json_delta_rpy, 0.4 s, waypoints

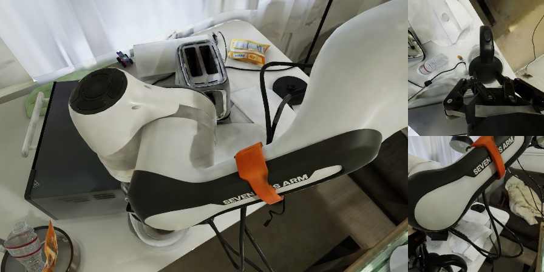R 467 483 204, 0 -2 -100, -77 63 -2, 55. Camera 236 495 768, 45 -29 -85, -52 -85 1

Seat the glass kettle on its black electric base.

{"arm": {"position": {"x": -52.4, "y": -63.1, "z": -2.4}, "rotation": {"roll": 1.2, "pitch": 0.3, "yaw": 0.2}}}
